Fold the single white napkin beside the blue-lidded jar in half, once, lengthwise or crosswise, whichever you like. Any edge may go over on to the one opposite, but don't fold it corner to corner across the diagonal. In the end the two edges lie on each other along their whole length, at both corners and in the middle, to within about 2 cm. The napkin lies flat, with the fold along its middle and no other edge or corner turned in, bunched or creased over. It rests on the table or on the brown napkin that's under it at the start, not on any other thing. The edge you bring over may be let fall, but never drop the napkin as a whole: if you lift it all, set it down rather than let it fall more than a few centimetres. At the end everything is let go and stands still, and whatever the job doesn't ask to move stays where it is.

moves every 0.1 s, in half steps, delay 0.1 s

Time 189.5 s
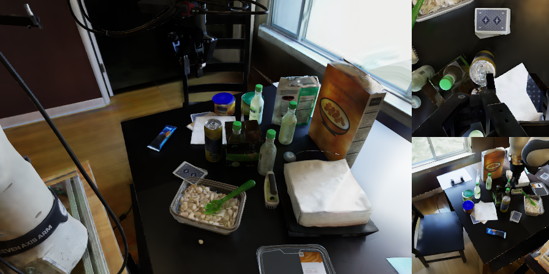C541 R489580408498599486417506556034e423468329

R494534568507480503500
R495538565507480503500
R498542569506478501500
R495550578506474501500
R497538561504480501500
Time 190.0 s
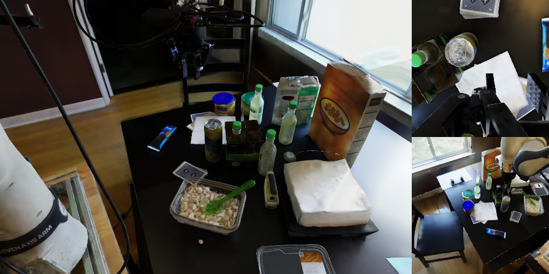C541 R486589420499600490411503545034e428470336

R499546561504478501500
R501550563506476499500
R500560569506472499500
R500546555504480499500
R500552555504478499500
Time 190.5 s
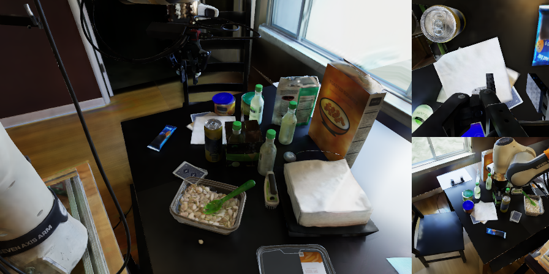C541 R484599430499600493406501533034e435474343

R502558556506476499500
R501568561506472499500
R503552548504480499500
R503558546504478501500
R503564548506476499500
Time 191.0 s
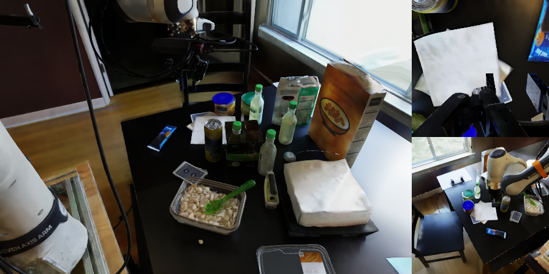C541 R482610438499600496402500521034e441479351

R503576550508474499500
R502560540506480499500
R503566536504484499500
R505570536502488500500
R505576536502490500500
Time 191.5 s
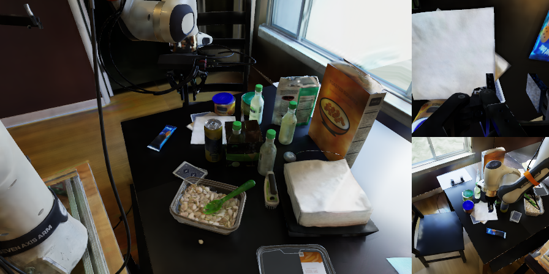C541 R481623443499600499401500510034e446485358

R507562531502492500500
R510558525502494498500
R513550520
R514544516
R512538514
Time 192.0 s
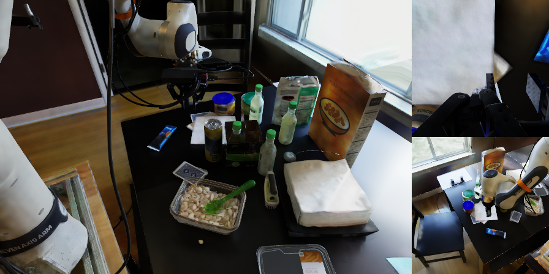C541 R481634446498600499400499507034e451492363

R512532512
R512526512
R512522512
R510520513
R510518511
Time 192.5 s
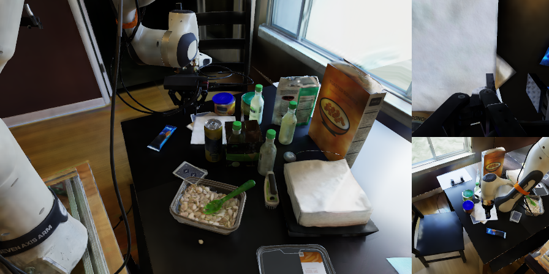C541 R481640447498600500400498506034e452495366

R510518511
R511512508
R511508508
R511504508
R511500508
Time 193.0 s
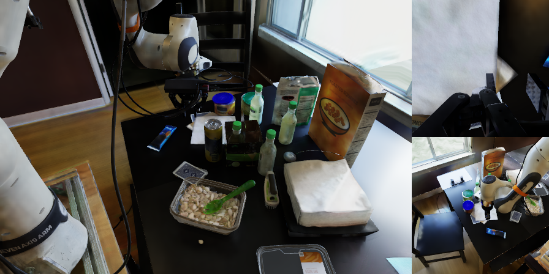C541 R481642447498600500400498505034e453497367

R509500509
R509500509
R507500507
R505500503
hold
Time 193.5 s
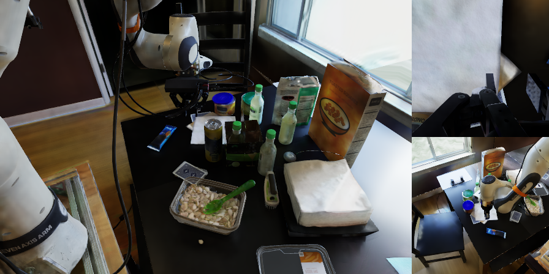C541 R482642448500600500400500506034e453497368

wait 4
R500506502
R501512504
R503516506
R503518508
R503518508
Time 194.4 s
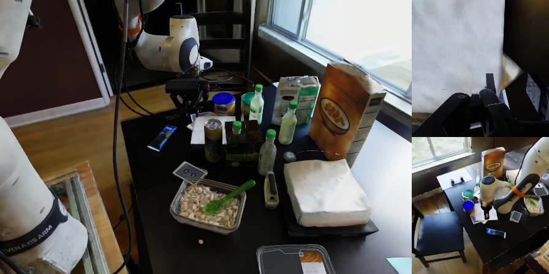C541 R482644448500600500400500506034e453498369

R503518510
R505518509
R505518509
R505518509
R503518510
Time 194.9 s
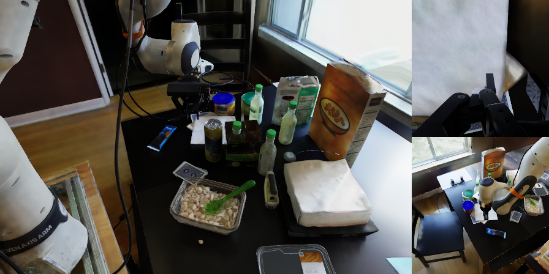C541 R483647450500600500400500506034e454501370

R503518510
R503518508
R505518507
R505518507
R505518509
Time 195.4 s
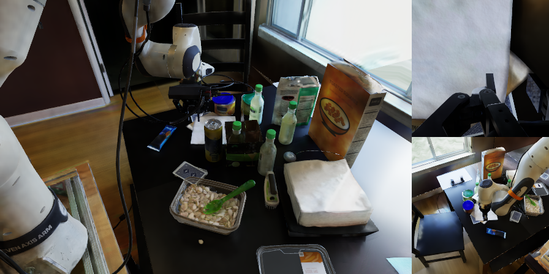C541 R483650451500600500400500506034e455504372

R503518510
R503518508
R503520506
R501520504
R500516502
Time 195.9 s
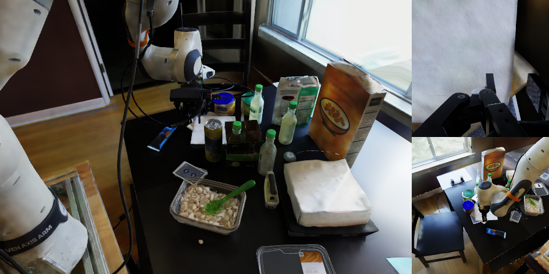C541 R484653452500600500400500506034e456506373

R500516502
R502516502
R502518502
R502520502
R501520504
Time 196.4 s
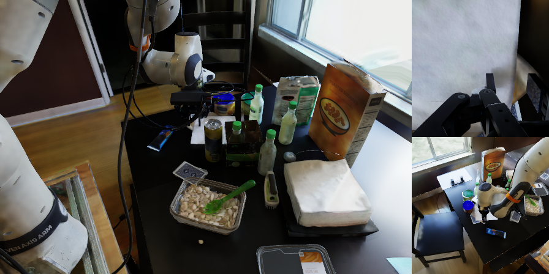C541 R484656451500600500400500506034e456508374

R500500500
hold
hold
hold
R500500500500500500465
R500500500500500500465
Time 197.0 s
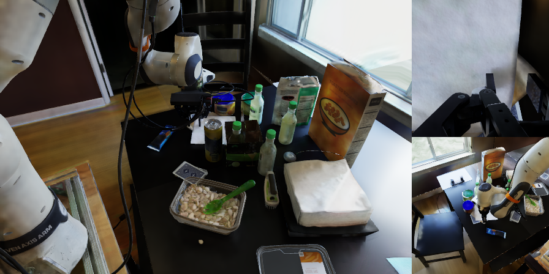C541 R484656452500600500400500506031e456508375

R498502498500500500469
R492504497500500502478
R495504495498500502488
R497504494498500502491
R497504494498500502491
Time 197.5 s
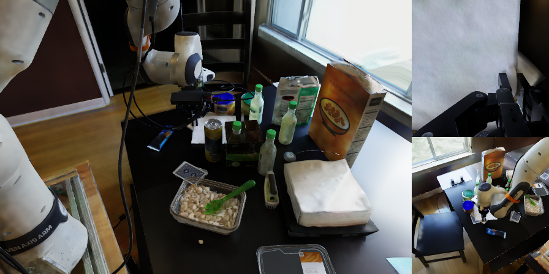C541 R484656452501600500400501506009e456508375

R497504494498500502491
R497502494
R497502494
R497502494
R497502494
R497502494
R497502494
R497502494
R497502496
R497502496
R497502496
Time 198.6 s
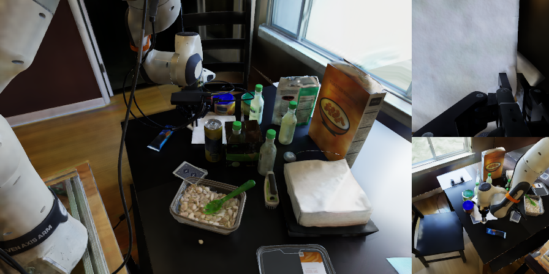C541 R484656452500600500400500506009e456508374

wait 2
R498472498
R496442499
R502410500
R512382502
R539374502
R558380497
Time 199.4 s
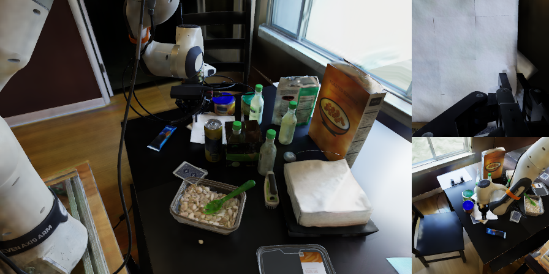C541 R485647452499600498400499507009e457504371

R560412495
R552440498
R539462504
R528472510
R524474515
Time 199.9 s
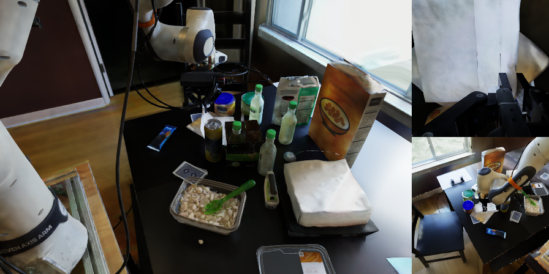C541 R494638449499600498400499507009e457499366

R525474519
R527476518
R527476518506498497491
R523478519506498497491
R519480519
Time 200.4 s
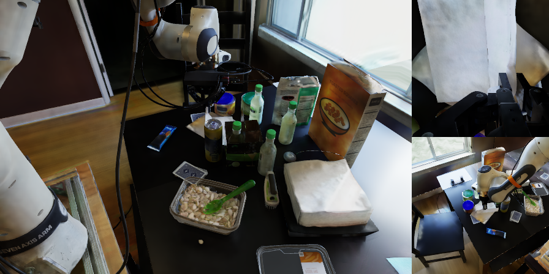C541 R497637448499600498400499507009e458499366

R515482522
R511482523
R511482523
R511482523
R511482523
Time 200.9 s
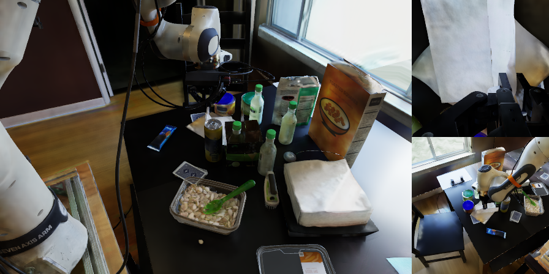C541 R498637449499600498400499507009e458499366

R509484519
R504490514
R501494506
hold
hold
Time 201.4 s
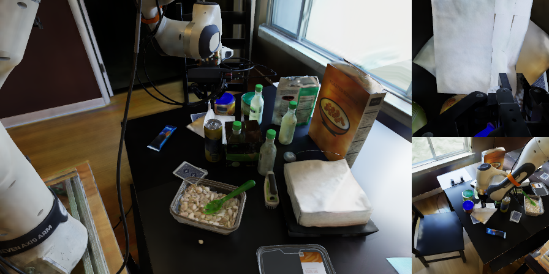C541 R499635451500600500400500506009e458499366

hold
R530502498
R560506495
R572508493
R577518491497502492491
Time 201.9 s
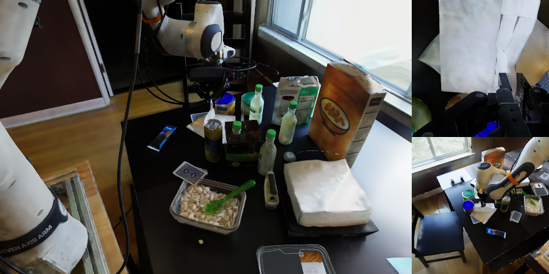C541 R504635451501600500400501506009e459500366

R574526493498502484491
R554526496496500484491
R542530500497500478491
R537532505498502476491
R533532503498502476491
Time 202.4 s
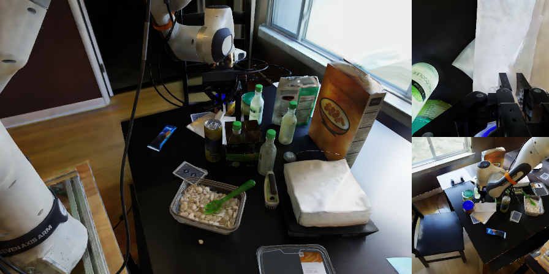C541 R514638449509600499401509505009e460504368

R527526502499502480491
R525524502499504480491
R523522503499504482491
R521522503501504482491
R518522501501502482491
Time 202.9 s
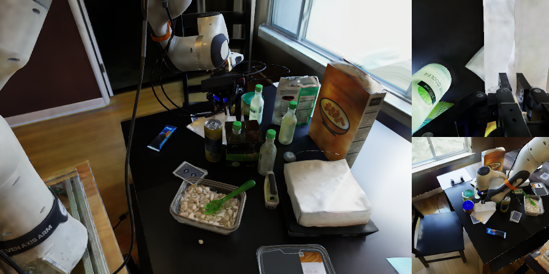C541 R517642449519598498402519505009e458506372

R516524502501502482491
R512520502502502484491
R506516501500502488491
R504510501501504492491
R504510499501504494491
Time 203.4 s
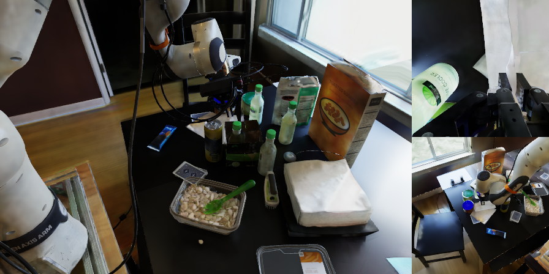C541 R519644450526597497404526505009e456508374

R504510499
R504510499
R502510500
R502508498
R498506498
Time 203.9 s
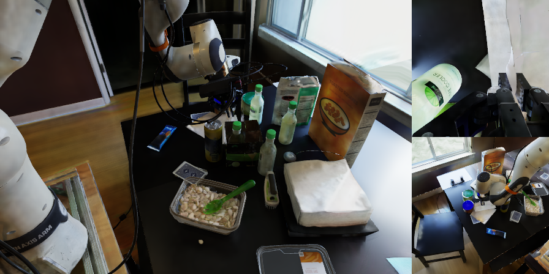C541 R520645450528596497404528506009e455508375

R496506499
R496504499
R498498500
R500494500
R502490502
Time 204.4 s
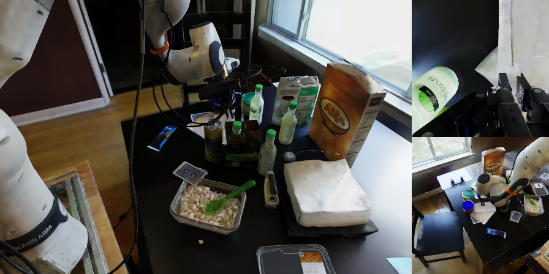C541 R519647449528596497404528506009e455509375

R502490502
R502490502
R502492500
R502492500
R502494500
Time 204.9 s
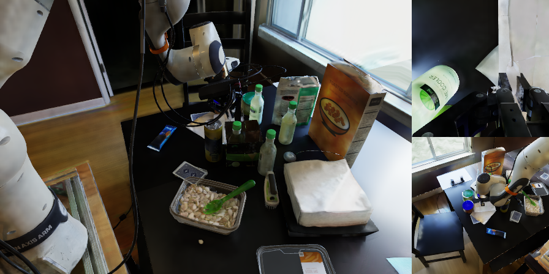C541 R519646450528596498404528507009e455509375

R500496498
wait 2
R499500496
R499500496
R499500496
R499500496
R499500496500500502516
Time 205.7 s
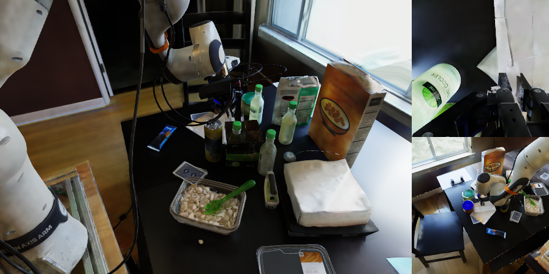C541 R519646450528596498404528507009e455508375

R499500496500500502516
R499500496500500502515
R498500498500498502506
R496500499
R494500499
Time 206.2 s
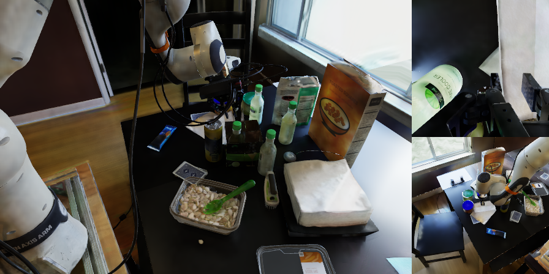C541 R520645450528596498404528507025e455508375

R496500499
hold
hold
hold
hold
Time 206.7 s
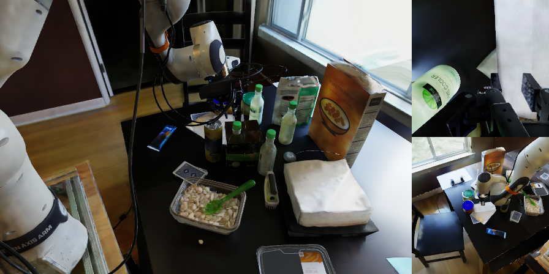C541 R519645449527596498404528506025e456507374

R490472501500500502510
R480444503501500506510
R459410498501500518507
R442384488500502528500
R421376471499500535500
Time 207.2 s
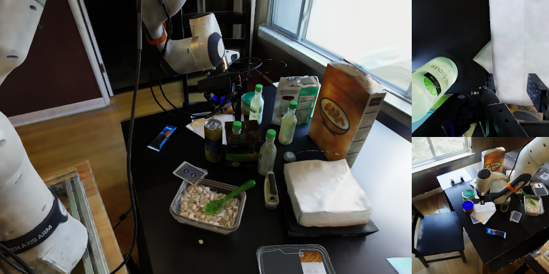C541 R515636451521598499402521506035e455501370

R407378457499500536500
R391394443499500533500
R379408435500500528500
R411442446498500516500
R446470461497502508500
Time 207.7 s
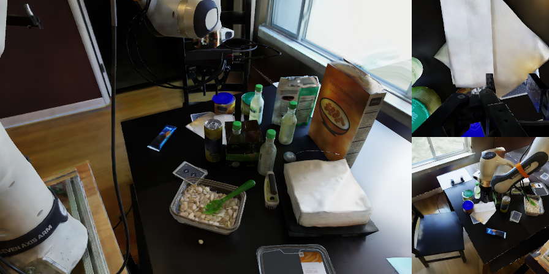C541 R497616445501600500400501505035e451488358

R478490477
R494500489
R501504496
hold
hold
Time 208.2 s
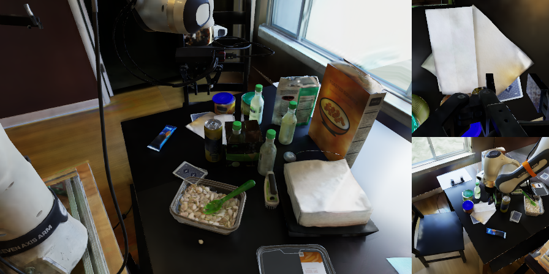C541 R494615441500600499400500506035e448484354

hold
R503500504
R503500504
R503500504
R503500504
R503500504
R503500504
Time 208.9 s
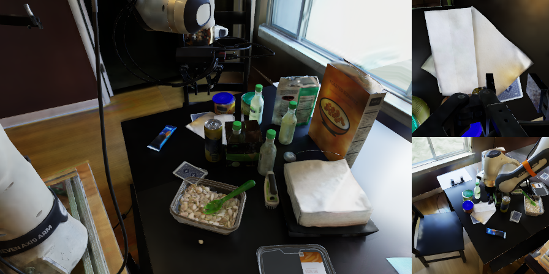C541 R494615441499600499400499507035e448484354

R503502504
hold
R500504502
R500504502
hold
hold
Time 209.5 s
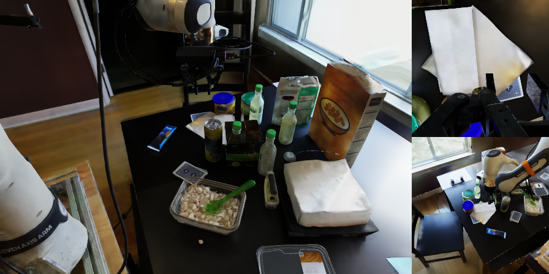C541 R494615442499600499400499507035e448484354

hold
hold
hold
hold
hold
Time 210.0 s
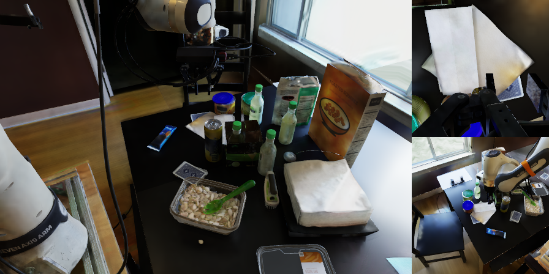C541 R494615442499600499400499507035e448484354

hold
hold
hold
hold
hold
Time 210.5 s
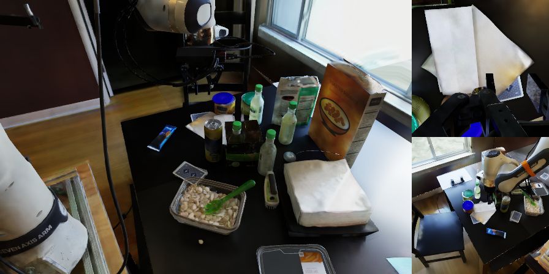C541 R494615442499600499400499507035e448484354

hold
hold
hold
hold
hold
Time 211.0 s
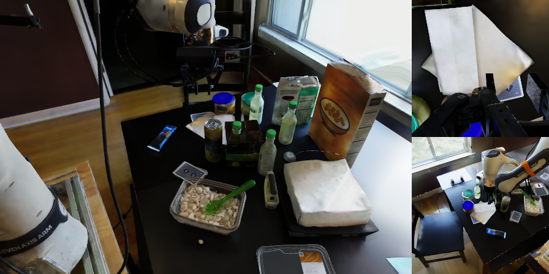C541 R494615442499600499400499507035e448484354

done
